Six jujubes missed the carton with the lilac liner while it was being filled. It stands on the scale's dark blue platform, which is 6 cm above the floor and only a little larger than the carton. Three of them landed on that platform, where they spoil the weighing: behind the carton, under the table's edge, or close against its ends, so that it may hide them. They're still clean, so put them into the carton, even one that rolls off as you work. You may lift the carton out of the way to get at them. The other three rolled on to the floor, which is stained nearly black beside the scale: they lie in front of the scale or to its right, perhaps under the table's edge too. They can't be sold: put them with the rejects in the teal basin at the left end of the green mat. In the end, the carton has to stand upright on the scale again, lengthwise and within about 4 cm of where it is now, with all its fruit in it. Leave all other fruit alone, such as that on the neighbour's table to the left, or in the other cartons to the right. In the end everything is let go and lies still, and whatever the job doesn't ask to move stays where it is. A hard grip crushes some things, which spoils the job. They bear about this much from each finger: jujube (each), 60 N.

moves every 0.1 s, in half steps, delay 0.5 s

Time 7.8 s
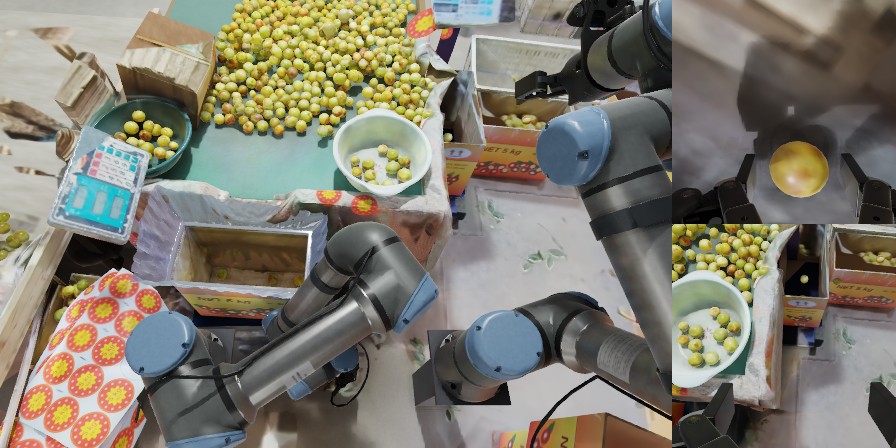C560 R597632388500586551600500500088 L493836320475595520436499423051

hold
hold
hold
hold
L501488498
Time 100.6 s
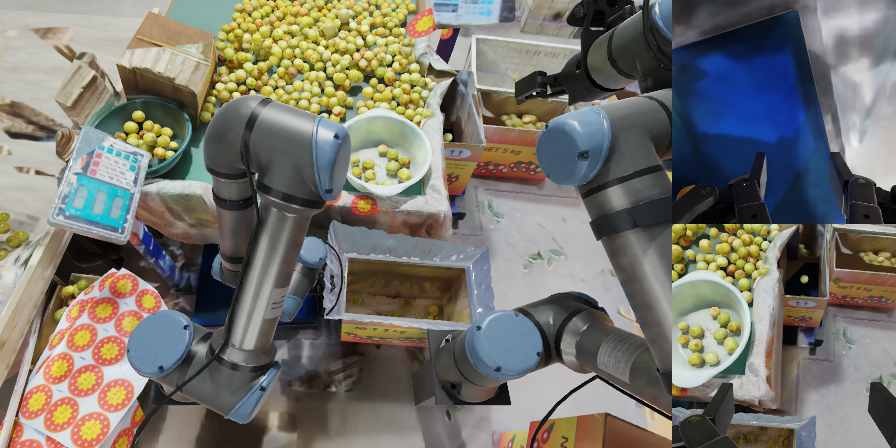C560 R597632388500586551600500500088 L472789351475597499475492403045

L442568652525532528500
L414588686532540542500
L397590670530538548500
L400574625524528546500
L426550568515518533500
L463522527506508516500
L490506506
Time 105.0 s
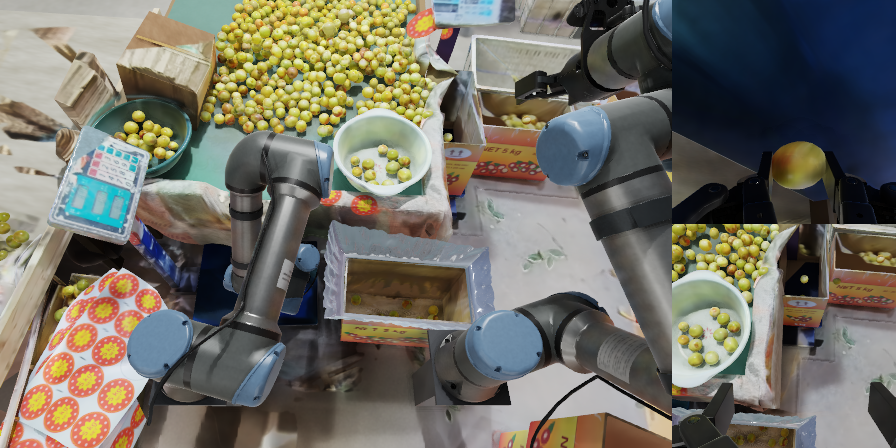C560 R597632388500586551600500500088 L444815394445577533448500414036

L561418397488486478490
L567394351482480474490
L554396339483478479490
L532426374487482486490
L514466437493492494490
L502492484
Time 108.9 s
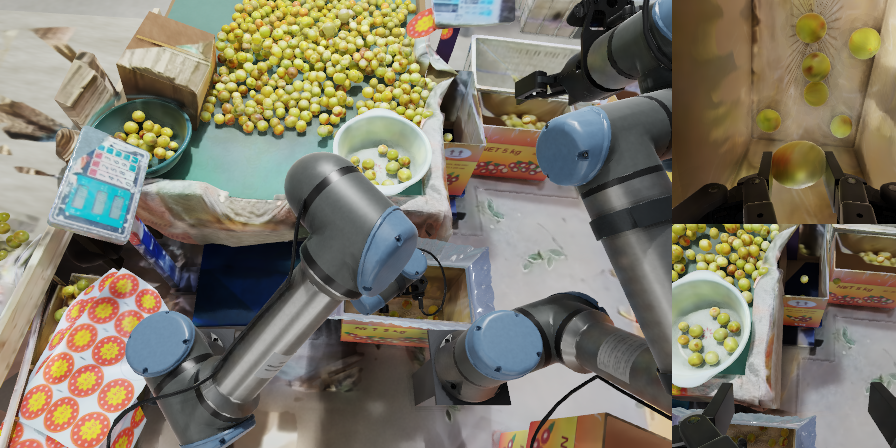C560 R597632388500586551600500500088 L538799353481598506502506400036

hold
hold
hold
L499506498
L501508498
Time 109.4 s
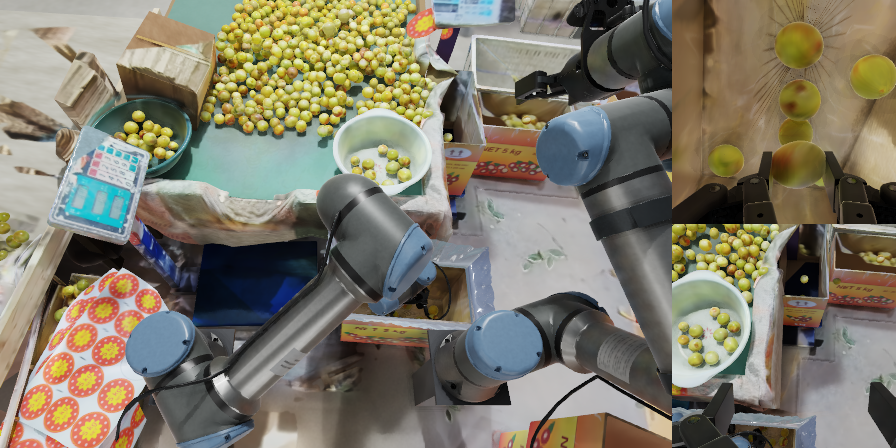C560 R597632388500586551600500500088 L540819349471596494513498401036

L500510500
L502510501
L500510500
L501508502
L501506502
L501506502
L500506500
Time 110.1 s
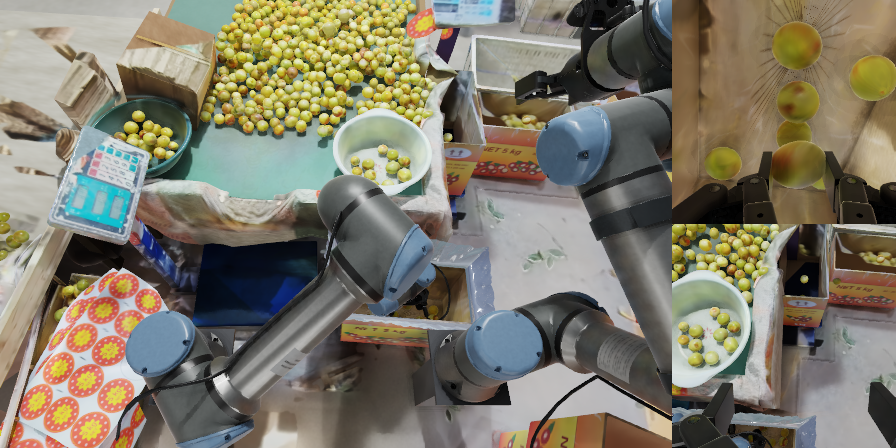C560 R597632388500586551600500500088 L540821349471596494513498401036

L500506500
L500506500
L501506502
L501506502
L501506502
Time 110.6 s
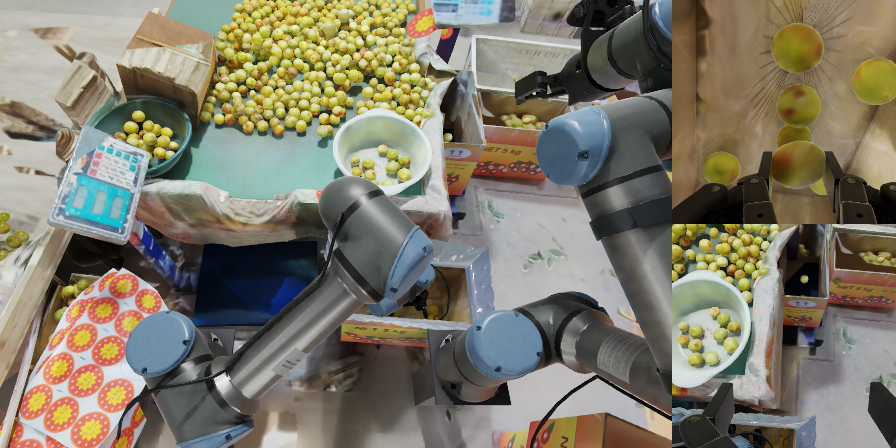C560 R597632388500586551600500500088 L540822349471596494513498401036

L500506500
L500506500
L501506502
L501504502
L501502502500500500514
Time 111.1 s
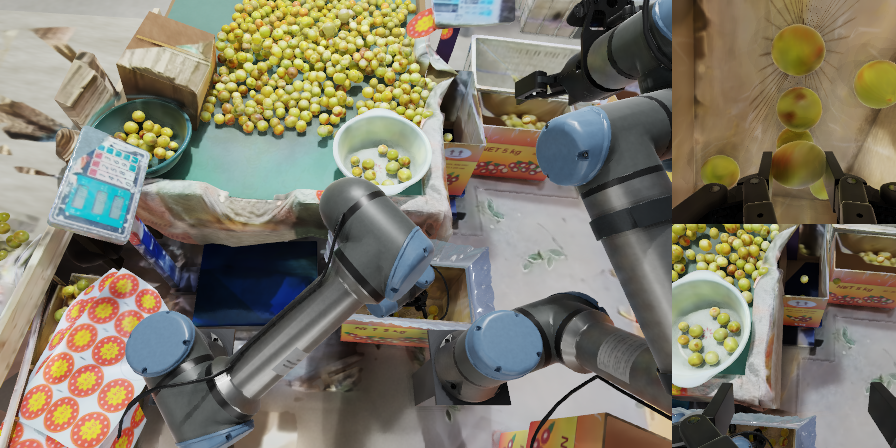C560 R597632388500586551600500500088 L540824349471596494513498401036

L500500500500500500511
L500500500500500500511
L500500500500500500505
hold
hold
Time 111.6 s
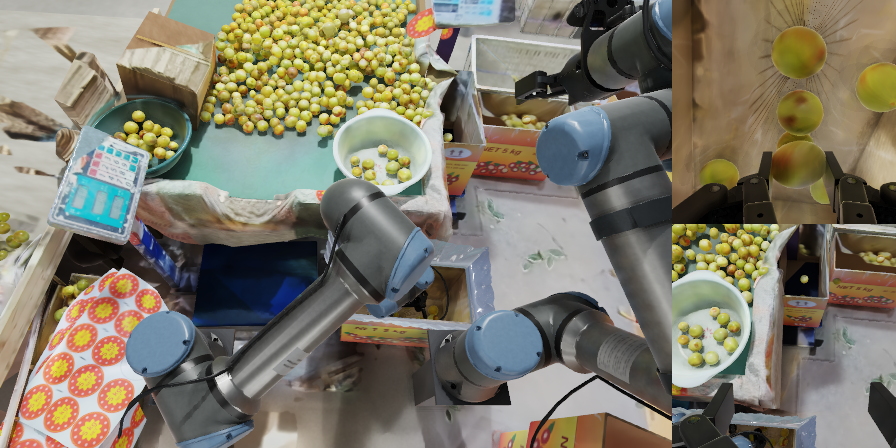C560 R597632388500586551600500500088 L540825349471596494513498401036

hold
hold
hold
hold
hold
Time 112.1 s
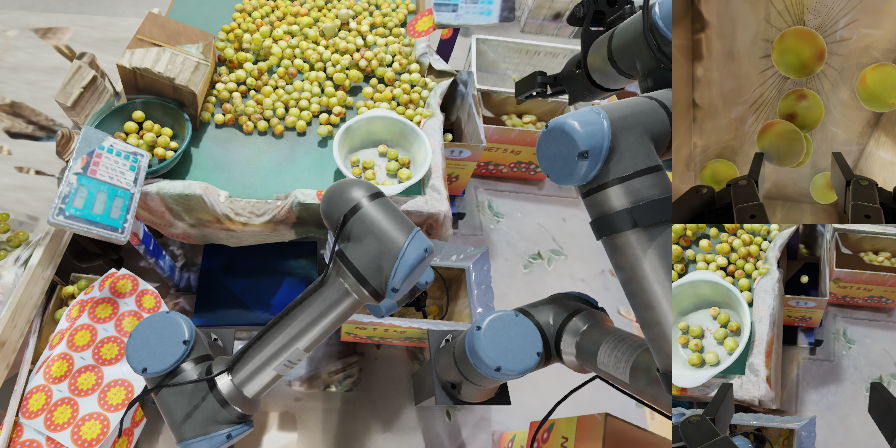C560 R597632388500586551600500500088 L540825349471596494513498401047

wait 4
L515486500497504495500
L557448497492514483500
L610388492487526465500
L655330482483540449500
L671290470482550439500
L668268458486554434500
L643272451491552437500
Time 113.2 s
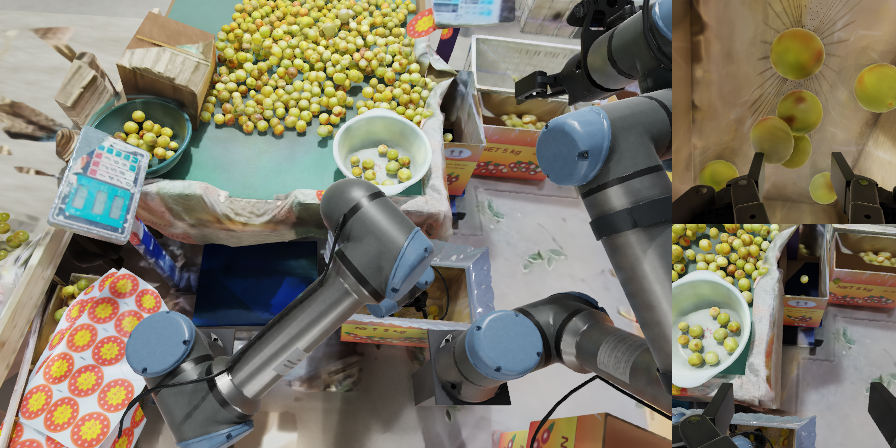C560 R597632388500586551600500500088 L542823349473596493512496401047

L609304454496544447500
L566368467499530466500
L527438485501514484500
L505484495
hold
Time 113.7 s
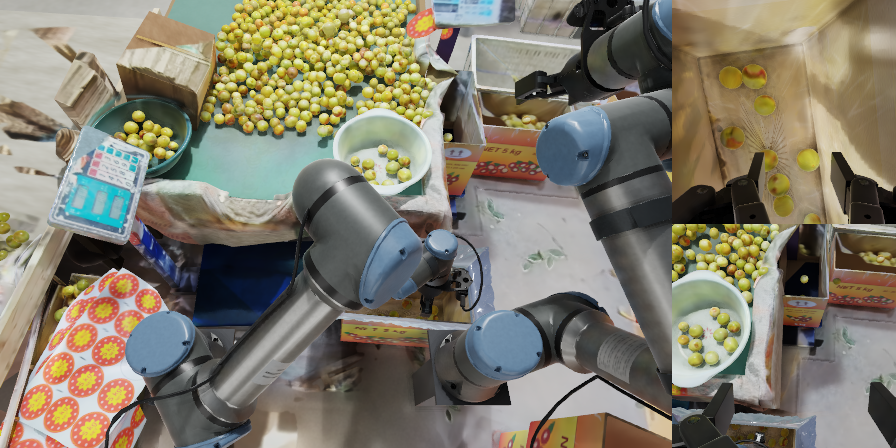C560 R597632388500586551600500500088 L576782343511598484474487404047

hold
hold
L502498501500502500500
L505498504502508501500
L510500507506518502500
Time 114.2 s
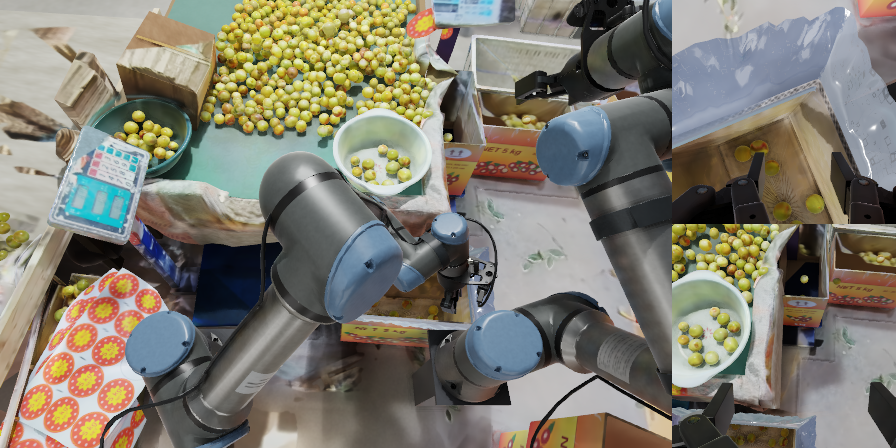C560 R597632388500586551600500500088 L587761337528594480456494411047

L514504510510528503500
L516510511512538503500
L519510514514546502500
L521510514514552502500
L523508515515554504500
L523506513513558506500
L523504513513560506500
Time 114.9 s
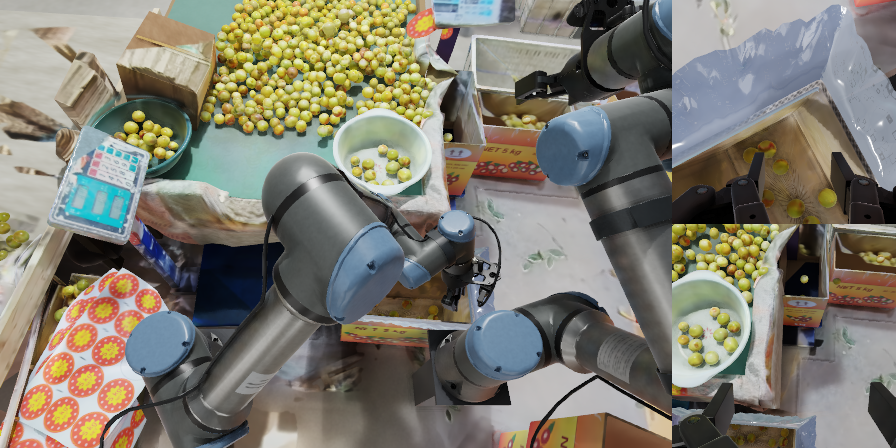C560 R597632388500586551600500500088 L589761339524595480445497417047

L523504513511560505500
L521504512511558505500
L520502510509556505500
L517500507507552504500
L515500506505546505500
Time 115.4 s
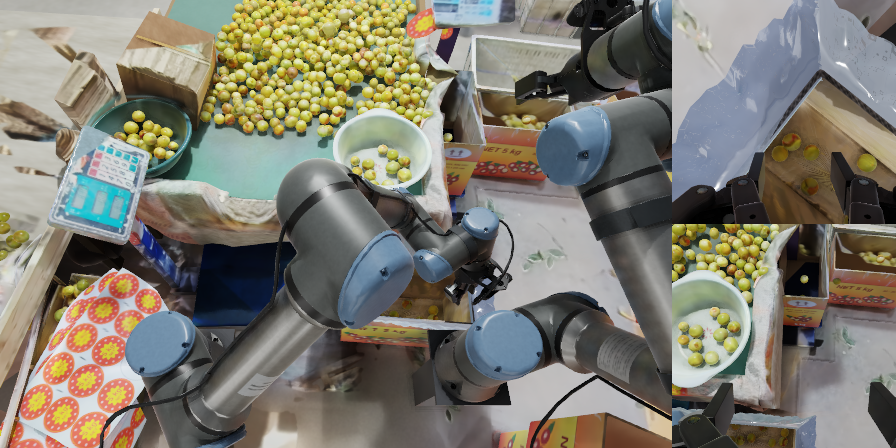C560 R597632388500586551600500500088 L594762342514597483415503447047

L512500503505538505500
L508500502503530503500
L504502501501518502500
L502502501499508502500
hold
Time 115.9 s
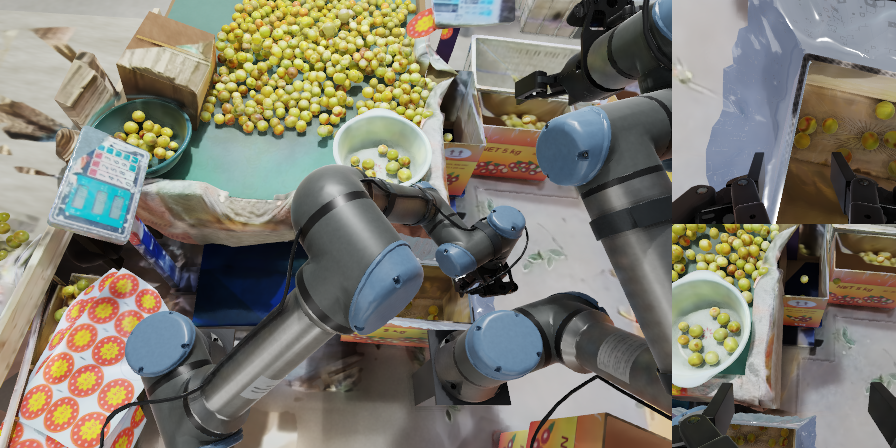C560 R597632388500586551600500500088 L599762345504599486401502489047

hold
hold
hold
hold
hold
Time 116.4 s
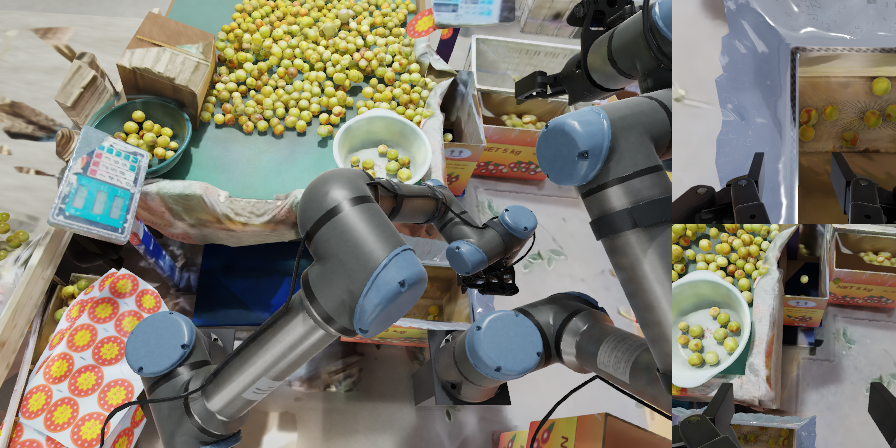C560 R597632388500586551600500500088 L600761346499599487400500506047

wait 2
L501512496500502500487
L502524492500502500487
L502528492501502498489
L501526496501500498492
L499528498500500500492
L499534498500500500492
L500532500
L500530500
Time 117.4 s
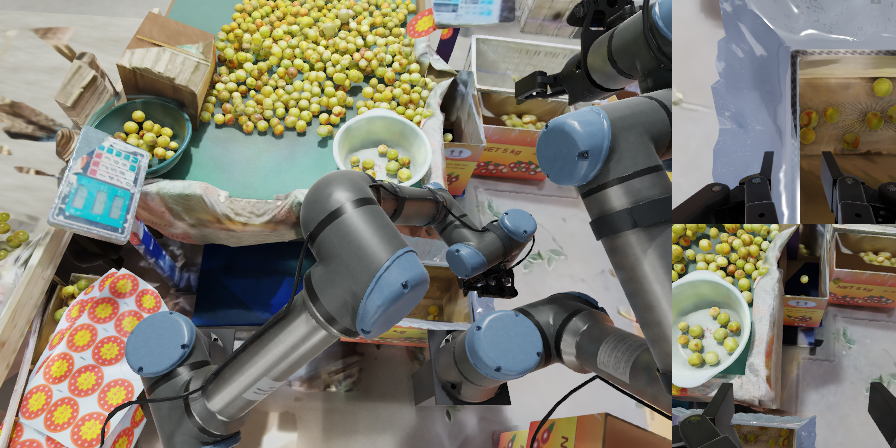C560 R597632388500586551600500500088 L601764345499599487400500507034

L500528500
L500524500
L500522500
L500518500
L500516500
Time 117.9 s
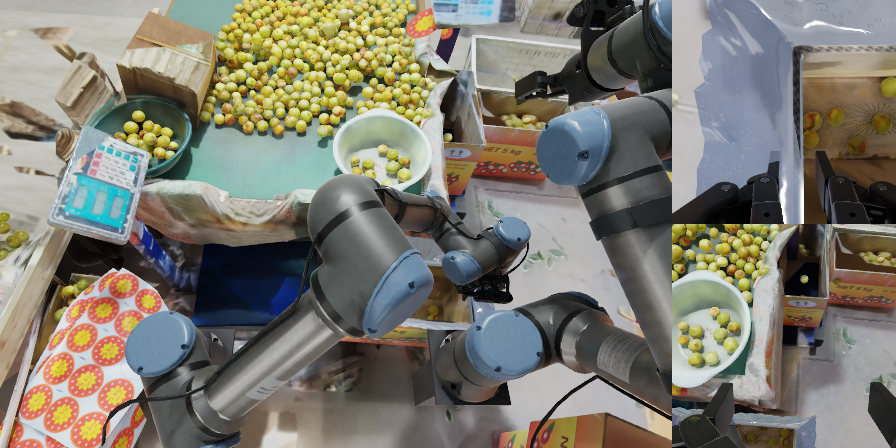C560 R597632388500586551600500500088 L600771345499599488400500507026

L500508500500500500474
L501502502500500500474
L501498502500500500476
L500500500500500500492
L500500500500500500494
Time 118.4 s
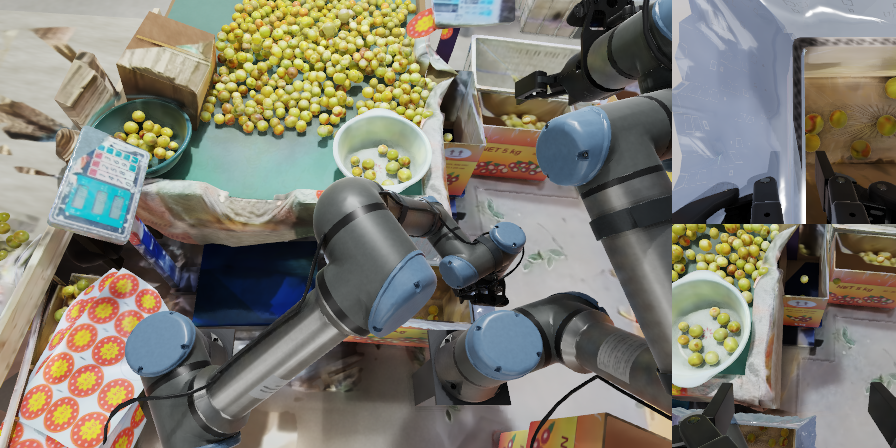C560 R597632388500586551600500500088 L600776344499599488400500507026

L500500500500500500494
L500500500500500500494
hold
hold
hold
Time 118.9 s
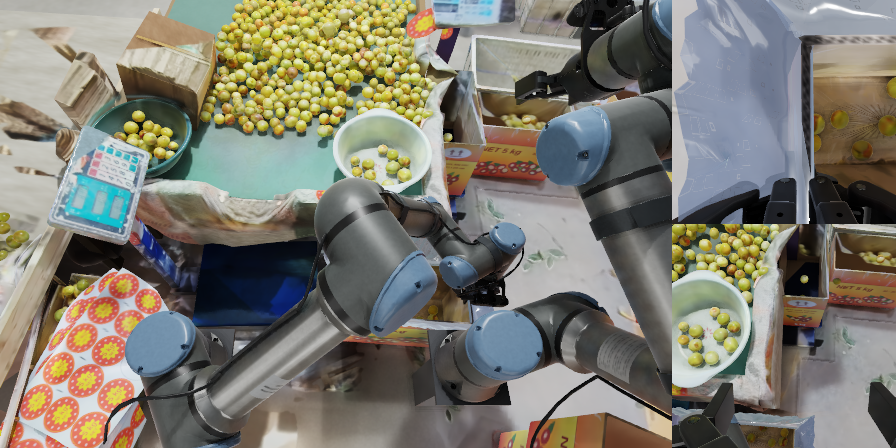C560 R597632388500586551600500500088 L601777345499599488400500508006

hold
L500488500501500504494
L498476501501500511494
L500476500502500509494
L502474501
L504470501
L502466501
L502478501
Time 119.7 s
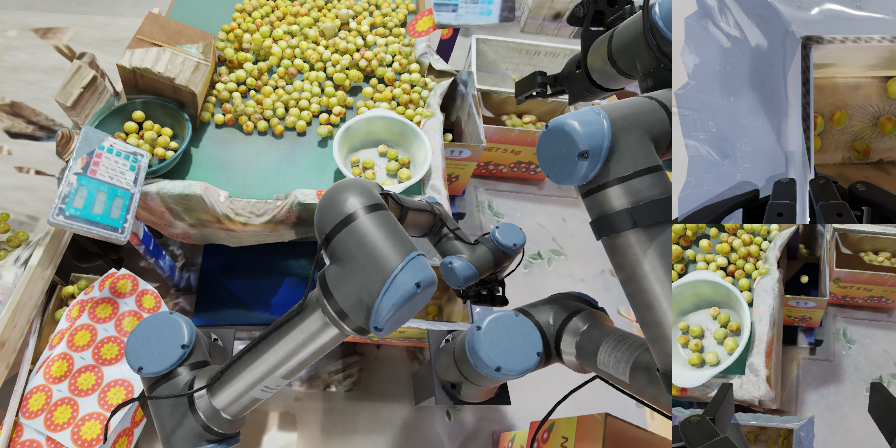C560 R597632388500586551600500500088 L600776345497599488400498508006

L502488501
L500496500
L500496500
L502496501
L502496501
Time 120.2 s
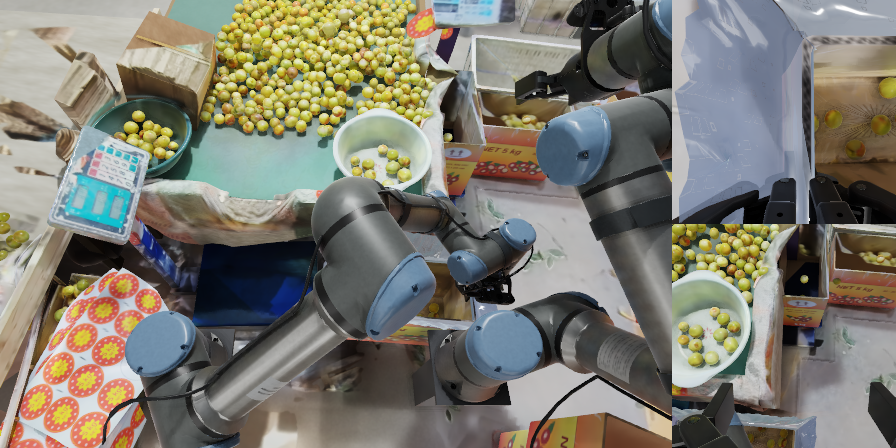C560 R597632388500586551600500500088 L600771345495599488400495508006

hold
hold
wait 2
L490492506
L461472520
L418444539
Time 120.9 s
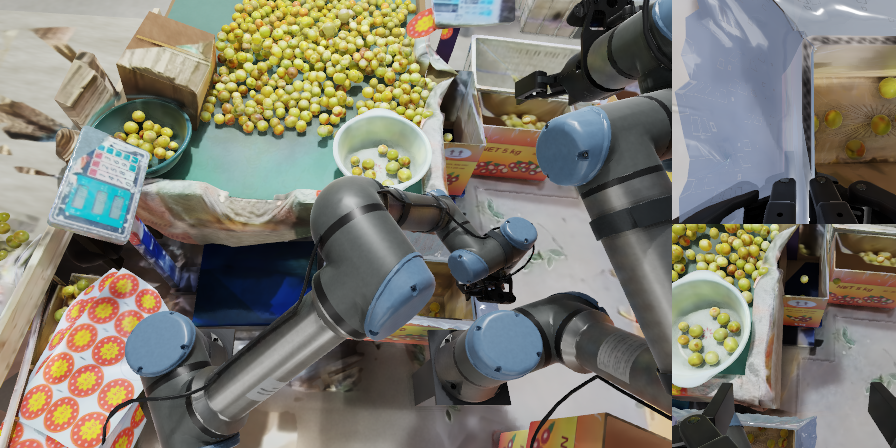C560 R597632388500586551600500500088 L600770345495599488400496508006

L375422554
L340408552
L315406543500498500493
L302412525
L301426506
L312442488
L336458476
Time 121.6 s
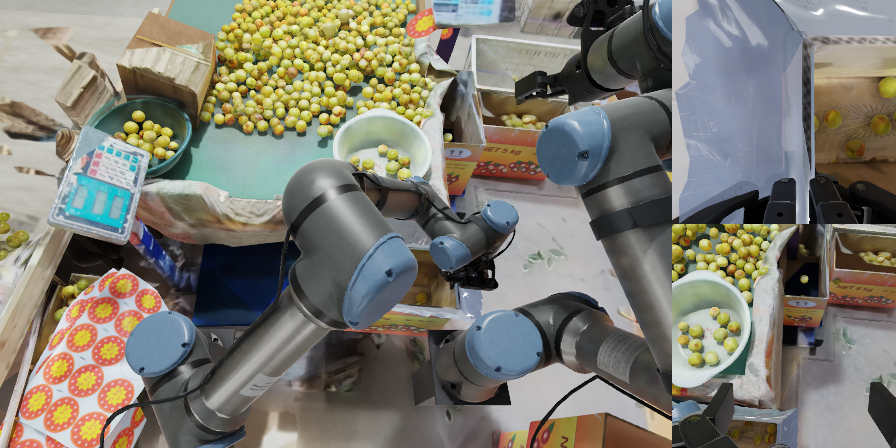C560 R597632388500586551600500500088 L584759351495599488400496508006

L374474475500498500493
L423488480
L467496493
L492500500
hold
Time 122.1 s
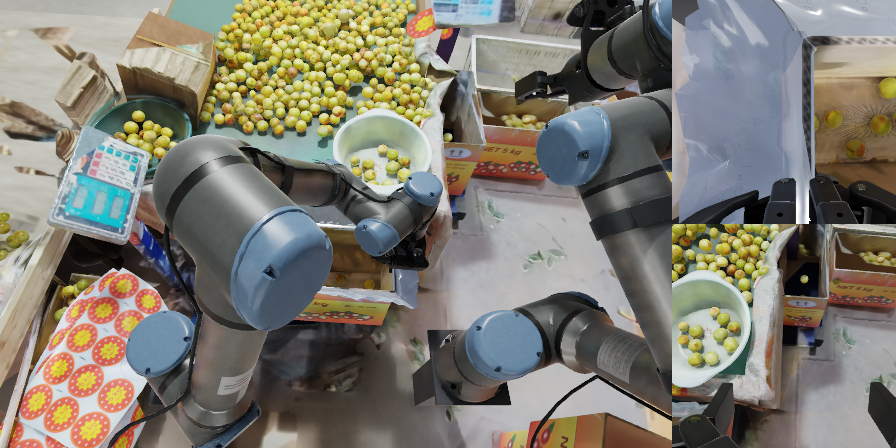C560 R597632388500586551600500500088 L540742353495599488400495507006

hold
hold
L477512514
L421536544
L352564568
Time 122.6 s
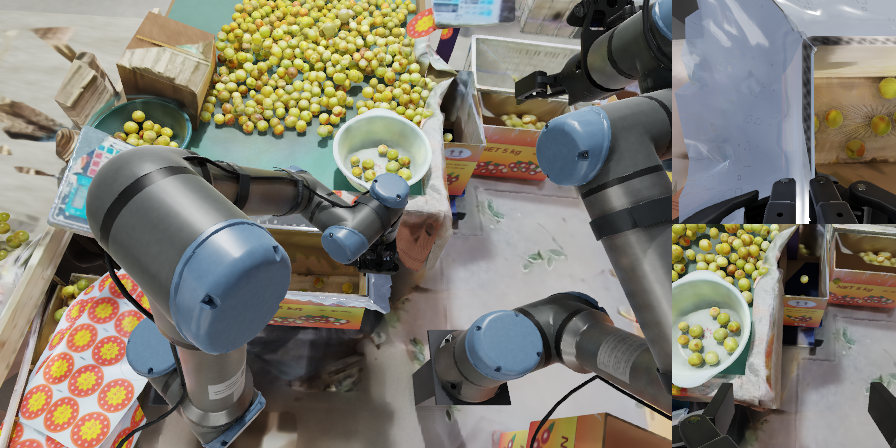C560 R597632388500586551600500500088 L527739350495599488400495506006

L308576568
L315568543
L368546519
L438520505
L485506502
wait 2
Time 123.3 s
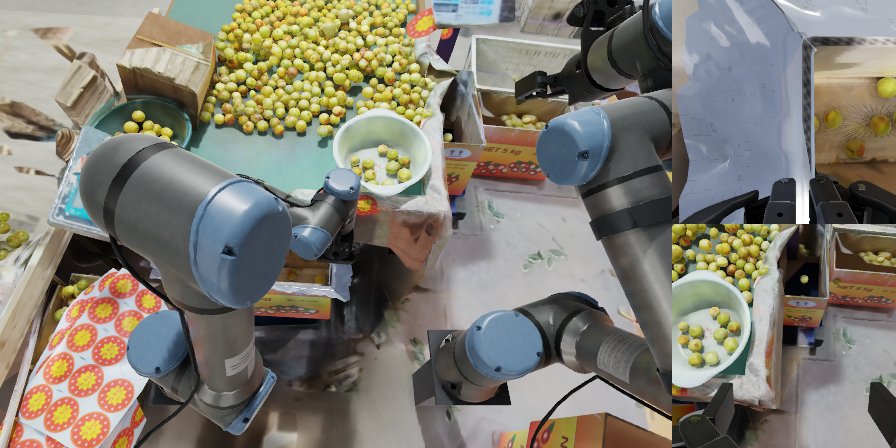C560 R597632388500586551600500500088 L500750361495599488400496506006

hold
hold
L500512500
L500524500
L501532498
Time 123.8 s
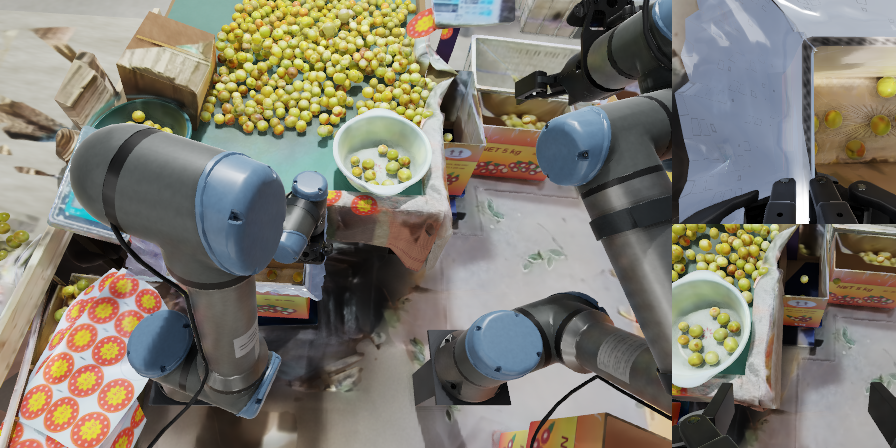C560 R597632388500586551600500500088 L488754362495599488400495506006

L501530498
L499518498500500500524
L499506498500500500524
L499500498500500500524
L501500498500500500513
hold
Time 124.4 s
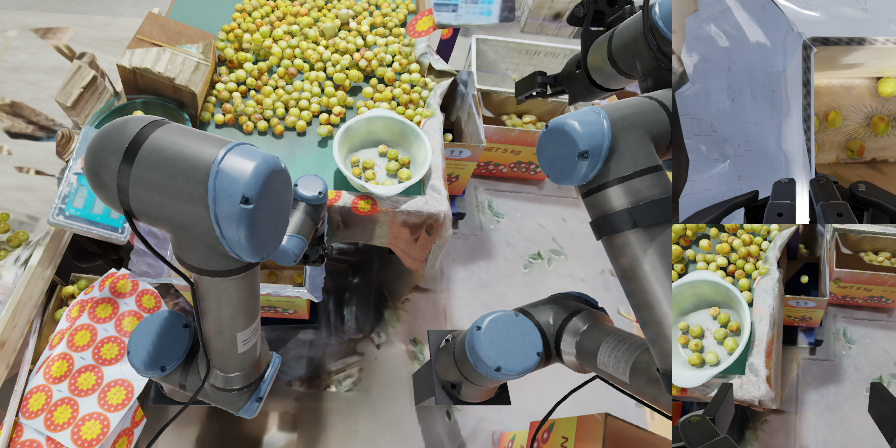C560 R597632388500586551600500500088 L488758363495599488400496506006

hold
hold
hold
hold
hold
